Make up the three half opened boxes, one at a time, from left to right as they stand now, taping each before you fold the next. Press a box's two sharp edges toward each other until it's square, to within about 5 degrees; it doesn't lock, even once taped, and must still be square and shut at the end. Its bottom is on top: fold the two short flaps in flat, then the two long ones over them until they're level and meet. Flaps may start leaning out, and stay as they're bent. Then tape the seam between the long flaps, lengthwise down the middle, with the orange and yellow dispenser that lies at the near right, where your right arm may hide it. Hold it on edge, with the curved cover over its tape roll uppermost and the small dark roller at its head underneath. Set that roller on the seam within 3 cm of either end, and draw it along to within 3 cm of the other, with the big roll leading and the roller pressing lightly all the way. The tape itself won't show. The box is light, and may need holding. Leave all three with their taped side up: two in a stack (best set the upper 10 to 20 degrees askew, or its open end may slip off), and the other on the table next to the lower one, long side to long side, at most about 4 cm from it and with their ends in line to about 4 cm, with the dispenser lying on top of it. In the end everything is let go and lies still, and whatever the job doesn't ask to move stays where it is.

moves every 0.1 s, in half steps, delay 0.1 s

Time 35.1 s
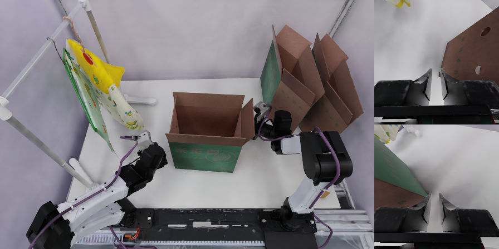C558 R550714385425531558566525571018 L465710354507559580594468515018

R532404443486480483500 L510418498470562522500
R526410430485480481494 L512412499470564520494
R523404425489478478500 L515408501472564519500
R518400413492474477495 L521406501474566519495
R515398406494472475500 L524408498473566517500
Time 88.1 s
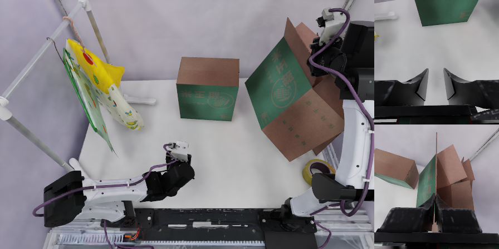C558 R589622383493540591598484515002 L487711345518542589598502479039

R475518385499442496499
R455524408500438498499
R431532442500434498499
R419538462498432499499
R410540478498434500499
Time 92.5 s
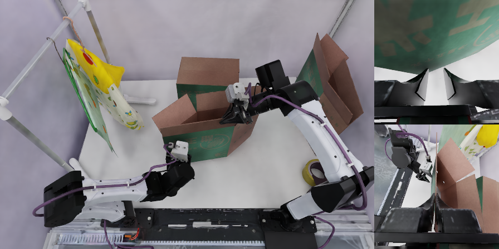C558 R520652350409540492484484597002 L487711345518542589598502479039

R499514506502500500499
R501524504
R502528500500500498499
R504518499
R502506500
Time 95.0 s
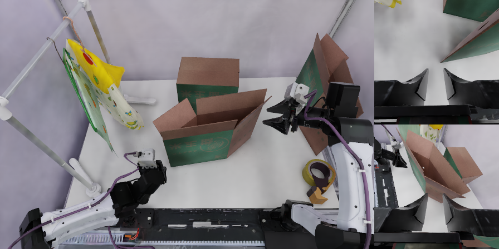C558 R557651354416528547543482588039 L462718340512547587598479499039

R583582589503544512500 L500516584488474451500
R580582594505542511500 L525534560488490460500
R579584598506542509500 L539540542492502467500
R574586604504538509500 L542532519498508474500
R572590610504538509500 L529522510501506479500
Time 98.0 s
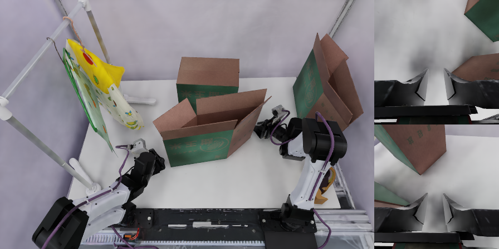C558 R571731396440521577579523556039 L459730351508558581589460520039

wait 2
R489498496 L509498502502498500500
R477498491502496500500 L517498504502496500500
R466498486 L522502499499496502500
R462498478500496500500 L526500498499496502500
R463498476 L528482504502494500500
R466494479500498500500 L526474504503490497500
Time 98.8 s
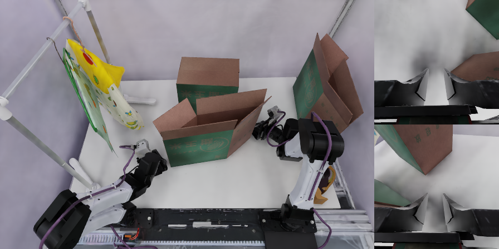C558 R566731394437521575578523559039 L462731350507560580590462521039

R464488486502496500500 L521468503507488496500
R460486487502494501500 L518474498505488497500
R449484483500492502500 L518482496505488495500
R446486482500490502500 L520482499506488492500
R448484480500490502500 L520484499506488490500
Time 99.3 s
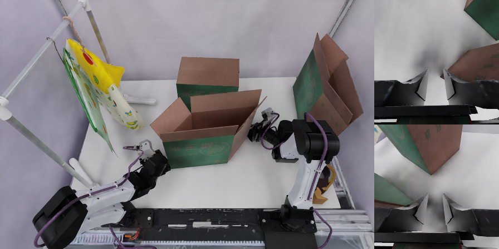C558 R559732392436522574577522560039 L464729349503559580590464524039

R450484481500490502500 L518490500506490492500
R455482482500492502500 L516494498504490493500
R459482485500494502500 L514494499505490495500
R466482486500494502500 L515494501505490495500
R472482486 L515494501503494497500
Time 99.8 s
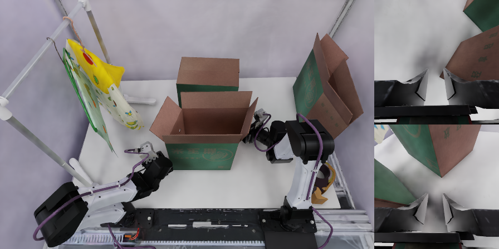C558 R550732390432522570573522564039 L467729348500558581588461528039

R476482487502496501500 L513494501503496497500
R476482487502494501500 L512494499
R476480485502494501500 L514496499
R476480487502494501500 L514496499
R483480488 L512496499
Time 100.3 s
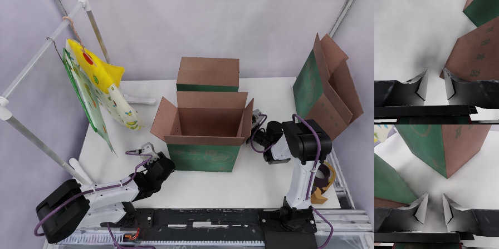C558 R547732389431522569572522566039 L468729347499558581588461528039

R487482491 L511494502
R494482493 L511494502
R496482493 L509494502
R496482493 L509494502
R496482493 L509494502
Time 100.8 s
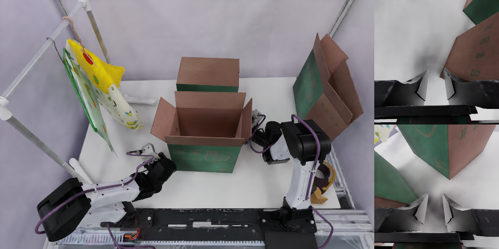C558 R546731388430522568572522566039 L468729347499558582587461529039

R495484495 L505494503
R495490497 L502496501
R497500497
R499504496
R501504496
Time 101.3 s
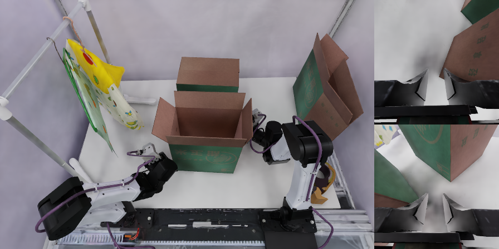C558 R545729388430520568571521567039 L469729347500557582587460528039

R501504496
R501504498
R500504498
R500504498
R500504498
R500504498
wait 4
R520514487486492495484 L476502479488514511485
R538526477473484492484 L453506458478530522485
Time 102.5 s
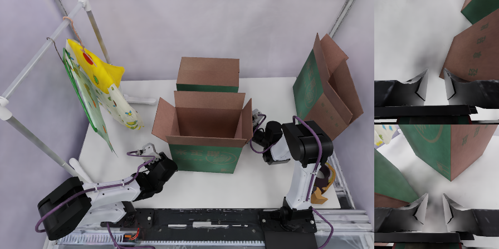C558 R545729388429521567571522567038 L469729347499557582587460528037

R540484468474478488485 L453472468478540522485
R539432474487478487500 L459450483476544520500
R526388473498474484494 L469438491475550523494
R521378466503474485495 L481422498476554520500
R524390455496476482493 L482420494477558518494
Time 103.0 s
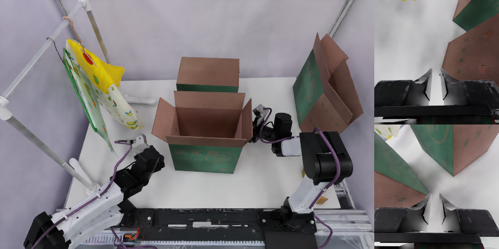C558 R550719382423531557564525573019 L462713349508558581591462518019

R525402443491478481500 L482422492477558518500
R522402435489480480494 L485420495475558516493
R520396429491480480500 L488418501475558514495
R514390423492480477495 L494420508470558513495
R513388417494478477500 L498426511467556510500
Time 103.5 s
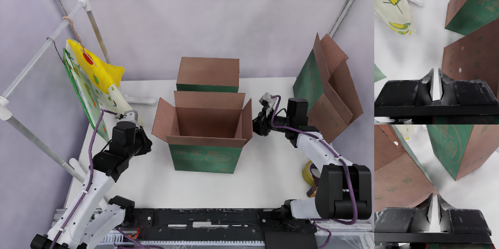C558 R553692372421539547556517581010 L454689356519565573596472500009

R510382420498482476500 L514420517471554507500
R507378424500484475500 L524416523474552504500
R490380443505490476493 L546412522480544503493
R477384462509496477493 L560410521486536503493
R449420477504496481500 L583426505492528502500
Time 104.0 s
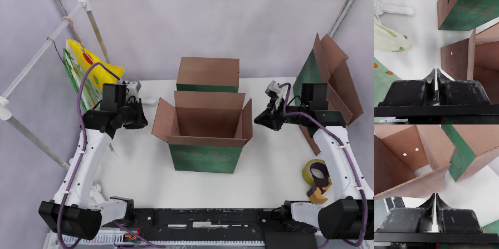C558 R552668362421544542550507587001 L456671367528573562596477484001

R434450489500500484500 L600438488495524503500
R434476508497504486500 L611456484499520504500
R440486525497508486500 L615464491503514505500
R448496541502512489500 L620492496505512503500
R450504549508512492500 L623516497504512501500
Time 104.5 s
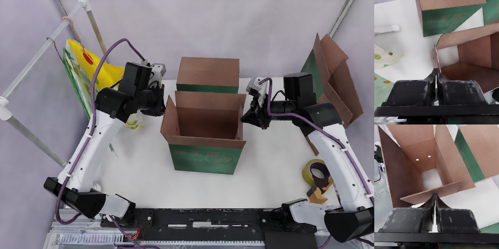C558 R538659357421550536542502591000 L478657367537572559592481466000

R447536527505500497500 L583568478493510506500
R442562508502490501500 L551604465482508512500
R496546517504492509500 L514550454486508510500
R549504532511500520500 L492470448494512501500
R593454546523504529500 L492376465515506486500
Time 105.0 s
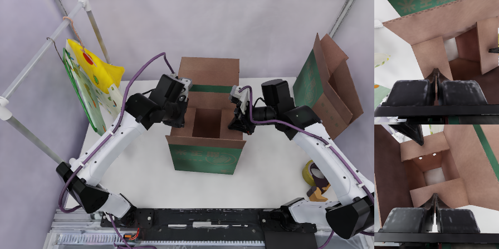C558 R531669356420552529539508592000 L491667360535578551590487459000

R611434543530502532500 L491328478529500477500
R585446546525486527500 L513356450533502474500
R561462555515472521500 L532402418529502475500
R531470569506460517500 L556460388522506478500
R518472576504456516500 L573482384521506476500
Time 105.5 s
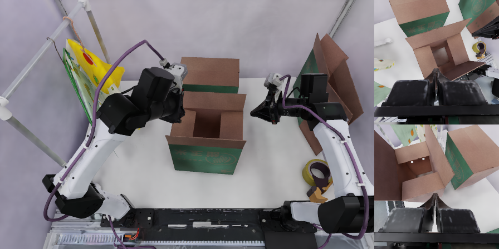C558 R550660369413536534539505592000 L495641348549560564585483451000

R511460615516462515500 L592496387520510471500
R511444651528472516500 L611498387519514467500
R479466618526482514500 L616530427512510472500
R450498565514488515500 L618558468507504480500
R425538487494492508500 L605588510502500493500
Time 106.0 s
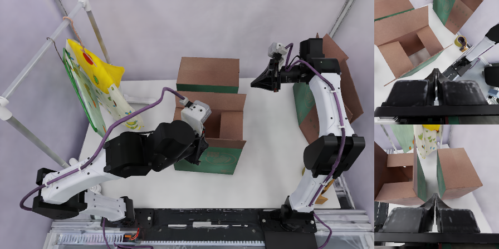C558 R550655392407528524524499597000 L512644325564548560575480437000

R412544457488492503500 L598602524499502502500
R429498443501494494500 L576560552500504498500
R454456445514500489500 L553514574500504492500
R478450443518504490500 L534490599503504487500
R490470431514506490500 L529488606505504485500
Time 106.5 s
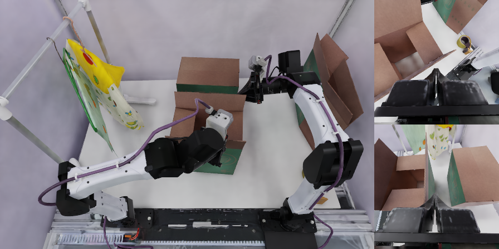C558 R535658380405529515517504598000 L524658336560550563578481441000

R495500435507504494500 L532512589505508488500
R495518454503504495500 L532532573504508491500
R498524482505504495500 L523564544501510498500
R500528500507506494500 L513592528497510505500
R501536506508506492500 L510576514497510505500
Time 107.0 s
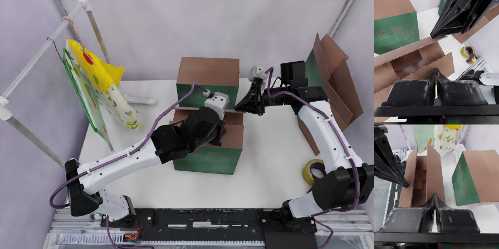C558 R534659368406530515517503599000 L526663349560547565579479443000

R501546504508506492500 L510546508497510503500
R502554500504504491500 L512516505500510498500
R501562496502504491500 L509516504500508500500
R503548495498504492500 L500526500497508505500
R504534493496504491500 L493538496493508512500
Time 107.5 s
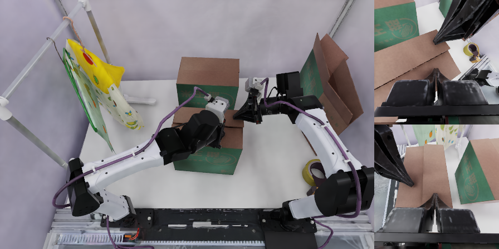C558 R534668364407533515517505598000 L526669350560548564579480442000

R502490501498504492500 L498502499496506507500
R502458510501504494500 L502464500497506505500
R501444512503502495500 L503448503499506502500
R501440520507502496500 L505440503500506498500
R502472518 L500468500
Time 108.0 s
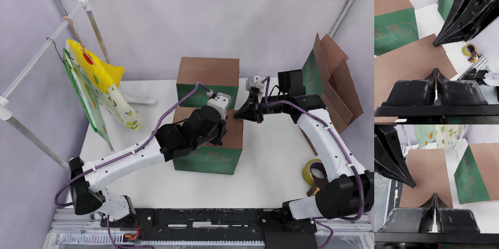C558 R534660364407532516517501598000 L527661351561547564578479441000

R502500516497502495500 L498496499497504505500
R503510514497502495500 L498510499496504507500
R502508516 L498510499497504505500
R502504516 L500504498
R502502518
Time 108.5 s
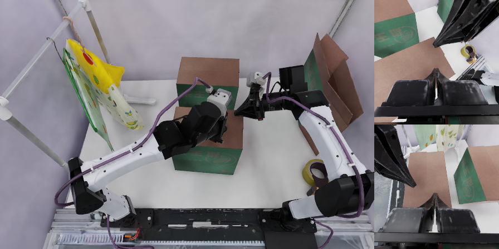C558 R534660364407533515517503598000 L527661351561548563578479441000

R502502516
R501500512
R501500506
hold
hold
